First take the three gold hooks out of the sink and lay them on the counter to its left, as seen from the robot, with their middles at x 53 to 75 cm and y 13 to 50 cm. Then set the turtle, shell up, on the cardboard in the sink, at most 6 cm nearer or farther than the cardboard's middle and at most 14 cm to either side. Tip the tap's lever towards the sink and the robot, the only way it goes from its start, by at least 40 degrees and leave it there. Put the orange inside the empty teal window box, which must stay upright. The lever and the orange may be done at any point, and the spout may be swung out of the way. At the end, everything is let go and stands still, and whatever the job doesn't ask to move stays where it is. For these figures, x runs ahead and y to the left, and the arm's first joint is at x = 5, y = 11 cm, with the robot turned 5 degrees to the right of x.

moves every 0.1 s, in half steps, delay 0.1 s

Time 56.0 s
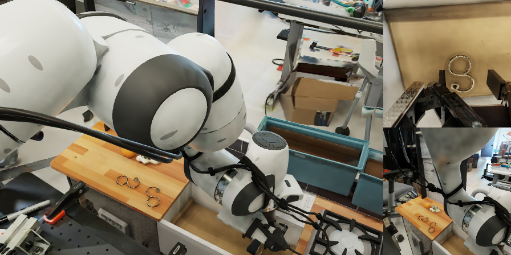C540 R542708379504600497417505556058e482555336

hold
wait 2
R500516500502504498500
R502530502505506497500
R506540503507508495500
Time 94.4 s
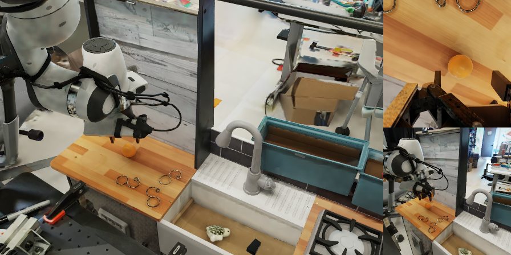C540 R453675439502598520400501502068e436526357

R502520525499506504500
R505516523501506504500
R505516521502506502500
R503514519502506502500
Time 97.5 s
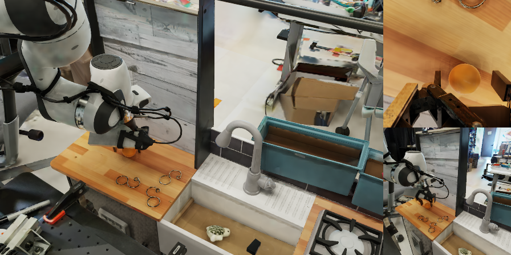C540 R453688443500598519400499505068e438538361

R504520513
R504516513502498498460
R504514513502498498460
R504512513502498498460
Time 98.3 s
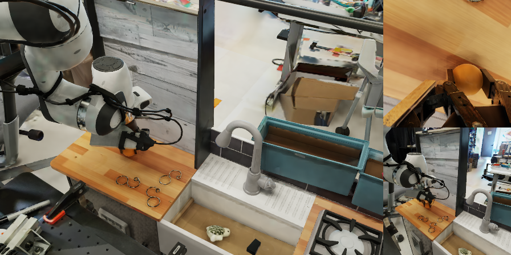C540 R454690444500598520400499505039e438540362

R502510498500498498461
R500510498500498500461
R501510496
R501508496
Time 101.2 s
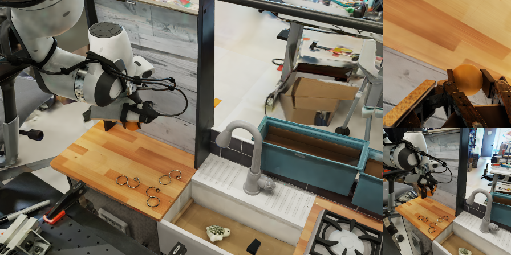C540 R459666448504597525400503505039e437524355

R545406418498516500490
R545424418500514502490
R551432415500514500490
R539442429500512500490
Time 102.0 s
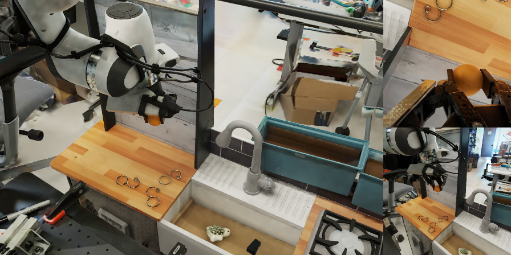C540 R478651434509596525401505516039e441510344

R546446436506510499490
R544444436506510499490
R553442431506510499490
R540448439506508499490
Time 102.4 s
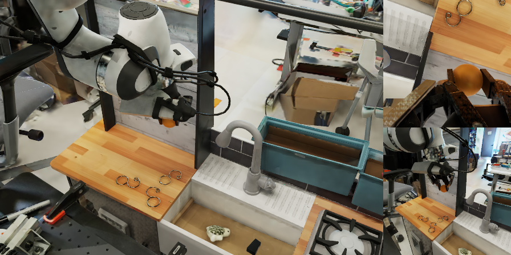C540 R488647428511596526402506520039e444507340

R542446438506508499490
R544446438506510499490
R551444433506510499490
R537448443506508499490
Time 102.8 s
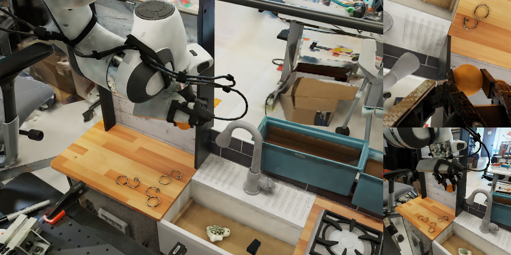C540 R497644422513595527403507524039e448504335

R541448444506508499490
R545448442508510499490
R556446440509510497490
R540452447507508497490
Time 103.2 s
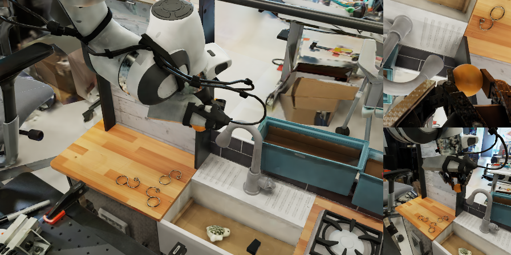C540 R507640416515594529404507527039e451502331

R546452450507510497490
R549452457507510497490
R559452458507510497490
R548456465506508499490
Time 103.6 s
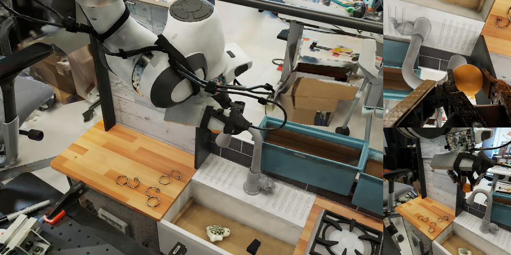C540 R517637410518594530405508531039e454501327

R557458474506508499490
R564458481506510499490
R573458485506510499490
R554468490504508501490
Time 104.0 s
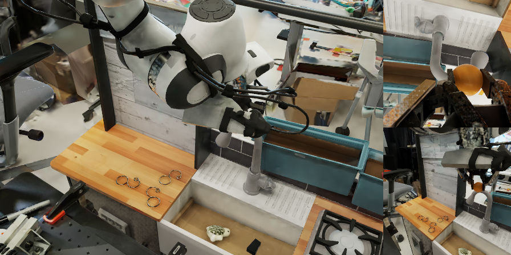C540 R528633407522592532407510535039e457501324

R559474495504508501490
R566480502504508501490
R580482506506510501490
R564486506504508503490
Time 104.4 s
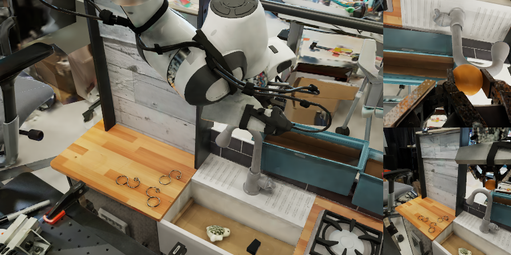C540 R538630406525591533409511539039e460502323

R570490507504508501490
R573494511504508501490
R585496515506510501490e538536506
R567496512504508501490e532528503
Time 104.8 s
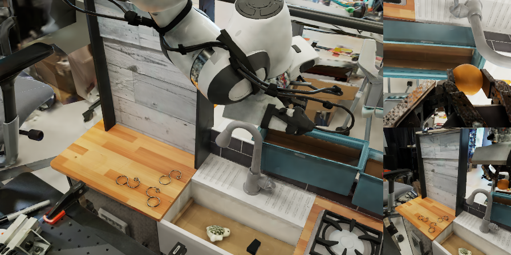C540 R550629407527590534410511543039e464506323

R567512514504508501490
R566526518504508501490
R571536525506512501490
R553528522506510503490
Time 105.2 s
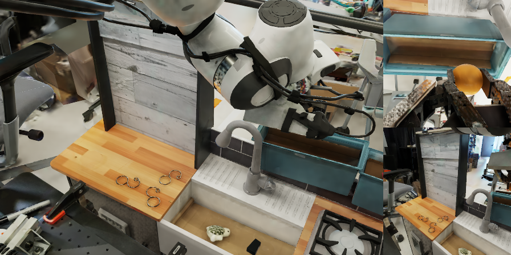C540 R560632408529589534412512545039e470513325

R545542523504510503490
R537550524504508501490
R531556525504508501490
R529550525504508501490
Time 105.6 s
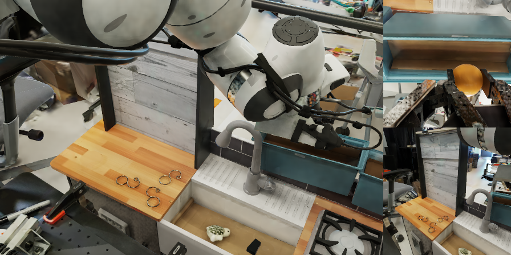C540 R567640410530589534413511548039e475521328

R525542522504508499490
R521530521504506499490
R517522519505506497490
R513514518505506497490
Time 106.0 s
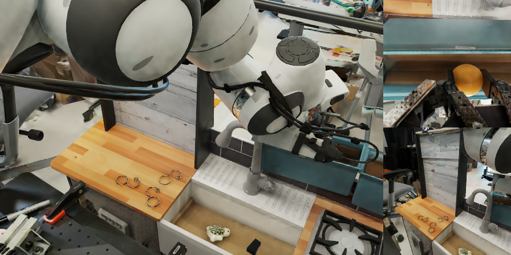C540 R569650412529589534413510549039e478529330

R509508518505504497490
R507504517
R505500517
R504500515
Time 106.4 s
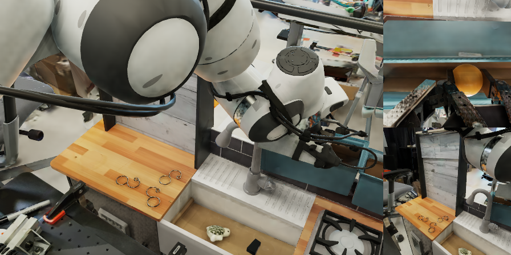C540 R571654412530589535414510549039e480533331

R504500515
R502496514
R502492514
R500486514
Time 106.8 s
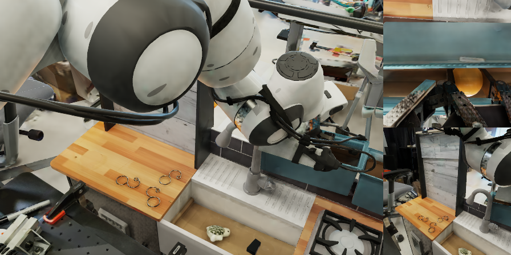C540 R571656413530589535414510549039e480536332

R500484512
R500482512
R498482510502504498517
R497484510502504500517
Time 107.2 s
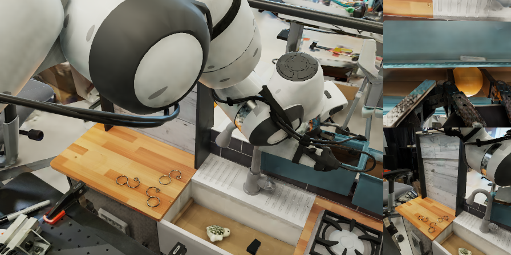C540 R572656414531588535414510550039e480536332

R495488505500504500517
R496492499500502500511
R499494496
R499494492
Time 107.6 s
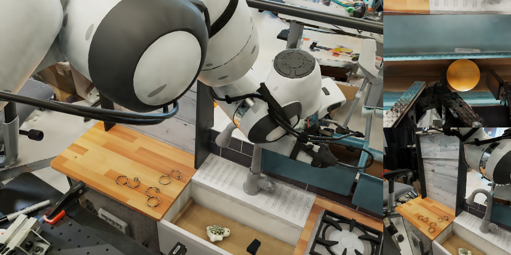C540 R571655416531588536414510551056e480536332

R500496490
R497496491
R495498493
R493500495
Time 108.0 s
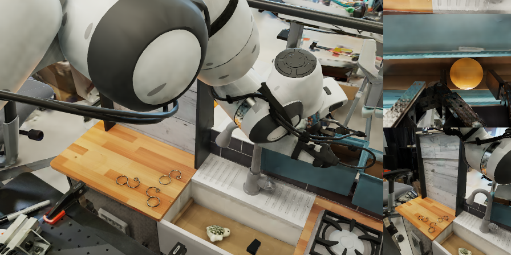C540 R572654415532588536415510551056e480536332

R492502497
R492502497
R494500497
hold
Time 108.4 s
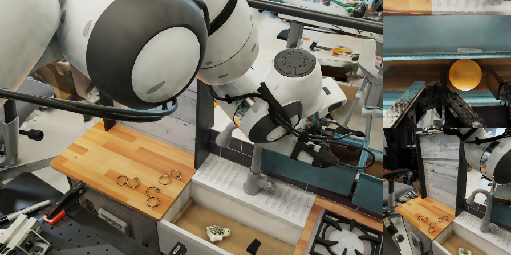C540 R572654415532588535415510551056e480535332

hold
hold
hold
hold
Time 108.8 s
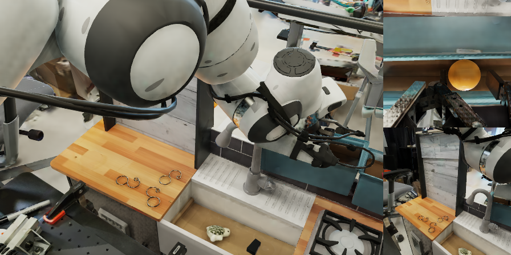C540 R571654414532588535415510551056e479535332

hold
R495480493
R490458486
R476422472
R462394458
R442404443
R425422434
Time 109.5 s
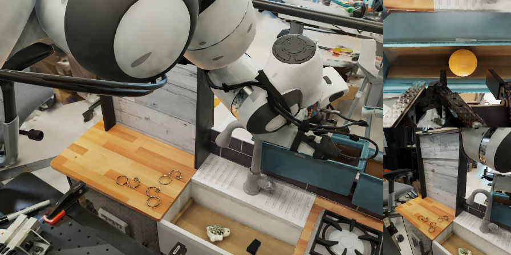C540 R570645412532588535415511551056e477527330

R426452440
R423492448502500502460
R424524454502500500460
R425542458504500501460
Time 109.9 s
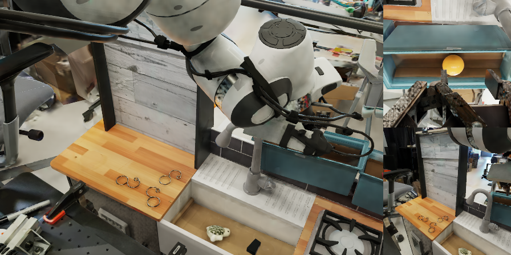C540 R560638404531589534415511551049e472515325

R442564471504500499460
R460568484504500499466
R481566495505500497475
R495562505505500497485
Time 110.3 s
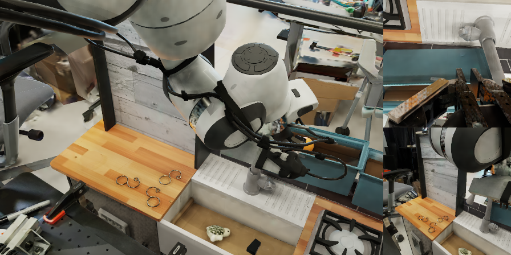C540 R550647398530590533415510551011e472514324

R506558513507500497495
R513550518507500497500
R521542523507500497500
R527534524507498495500
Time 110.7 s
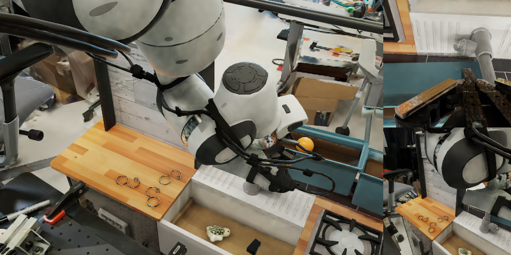C540 R547655397530590532415510551001e474518325

R530528527507498495500
R530528527507498495500
R528528527505498495500
R528528527505498495500
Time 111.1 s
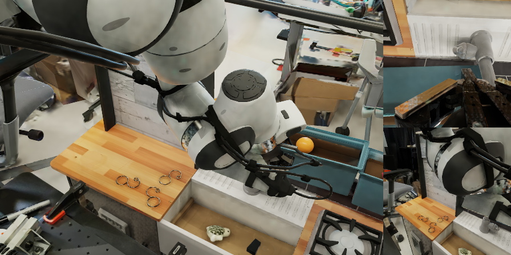C540 R547657397530590533415509551001e475520326

R529524525505498495500
R527520524505498495500
R527514524505498495500
R525512522505498495500
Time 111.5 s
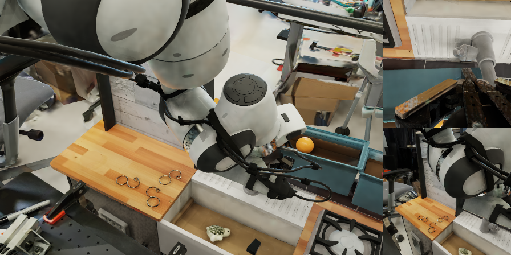C540 R547660398529590533415509552001e476522327

R525510522505498495500
R521510519505498495500
R514508514
R509506507
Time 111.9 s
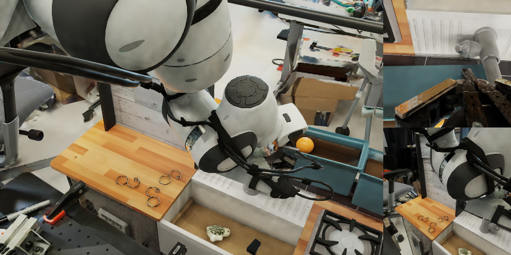C540 R550661400531589534415510551001e477524328

R504502501
R502496498
R499494496
R496494497
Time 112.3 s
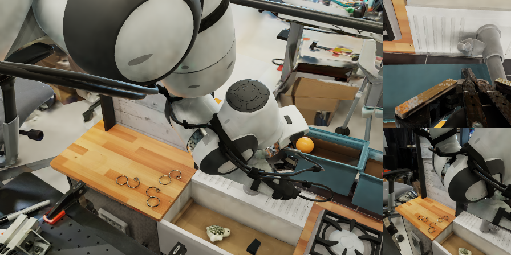C540 R551662401532588535415510551001e478526328

R494496497
R494496497
R494496497
R494496497
R495496495
R495496495
R496516499
R496532501
R498534502
R498542502
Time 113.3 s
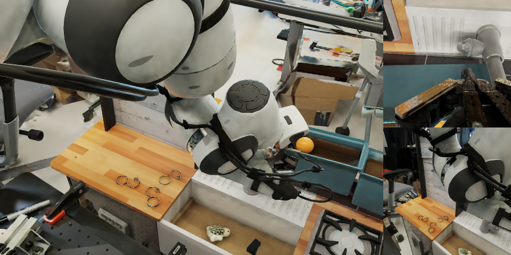C540 R551663400531588535415510551001e479527328

R501544504
R505538507
R505534505
R506528503
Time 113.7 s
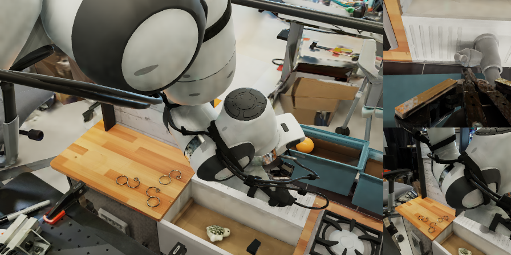C540 R549667399530589534415510551001e479529328

R508522503
R506522501
R504522499
R502522498
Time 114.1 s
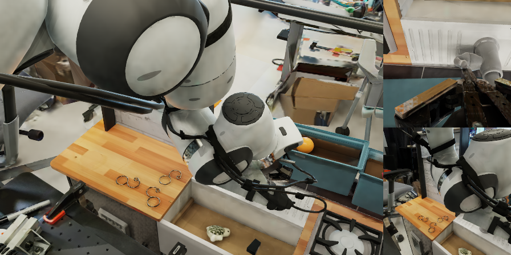C540 R549668399531589534415510551001e480530328

R501524494
R499526494
R499522494
R499520496
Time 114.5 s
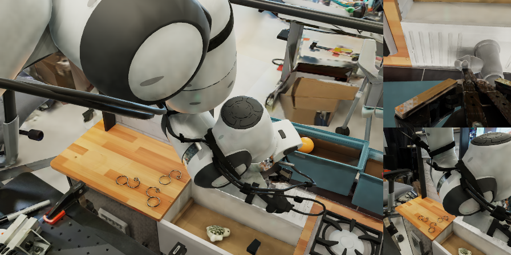C540 R549670398531588534415510551001e480531328

R500516498
R500514500
R500512500
R500512500
R500512500
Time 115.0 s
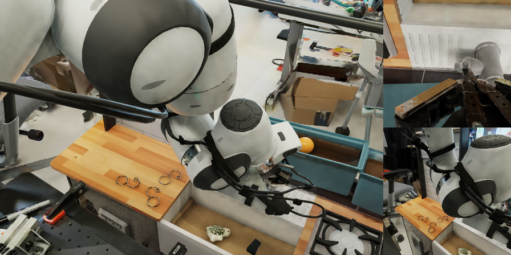C540 R548670398531588535415510552001e481532328

R502510500
R502506500
R504502503
R503498505
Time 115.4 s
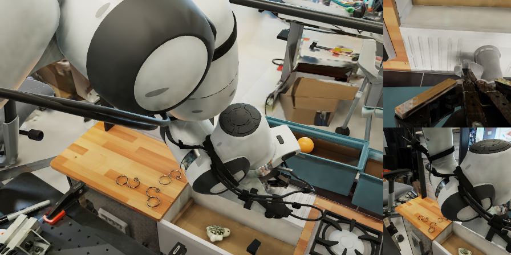C540 R548672397531588535415510551001e482533328

R505498505
R505498505
R503498505
hold
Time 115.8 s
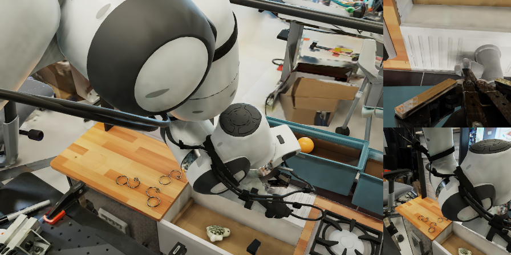C540 R548672397532588535415510551001e482533328

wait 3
R495484495
R491464493
R484430483500500502540
R476398474500500502540
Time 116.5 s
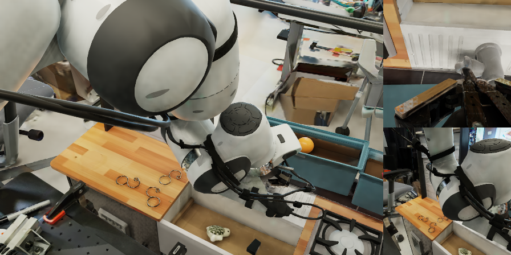C540 R549671398532588536415511551002e481532327

R466370460497500504540
R453356450497500506540
R448366445495500505540
R446378445495502507540
